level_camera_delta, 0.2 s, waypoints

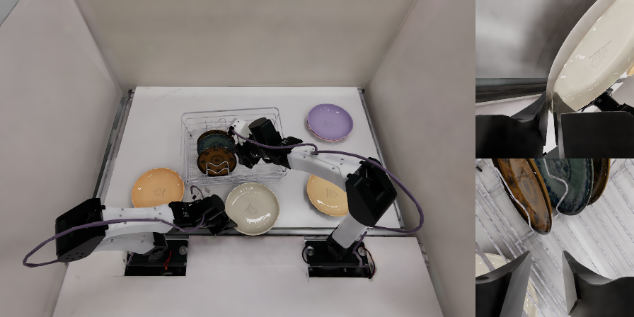R 14 806 472, -62 69 37, 51 -1 86, 36. L -23 905 255, 50 82 28, 64 -57 52, 4. Camera 940, 0 87 50, 100 0 0

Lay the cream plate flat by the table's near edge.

R484485517512496503501 L500500501501500501496
